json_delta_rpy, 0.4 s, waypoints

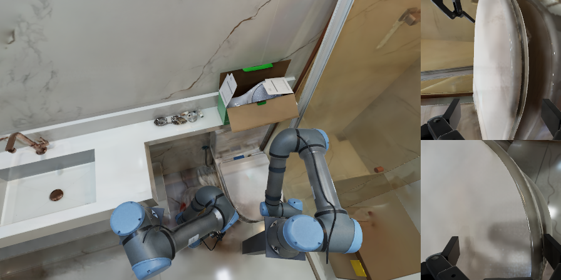R 220 -390 -441, 54 16 -83, -65 -55 -53, 87. L 175 -116 -408, 62 -72 -30, -25 18 -95, 86. Camera -113 24 1046, 48 2 -88, 8 -100 2

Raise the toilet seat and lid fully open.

{"right": {"grip": 0.99}, "left": {"position": {"x": 12.8, "y": -15.9, "z": -17.5}, "rotation": {"roll": 0.0, "pitch": -0.5, "yaw": 0.0}, "grip": 0.71}}
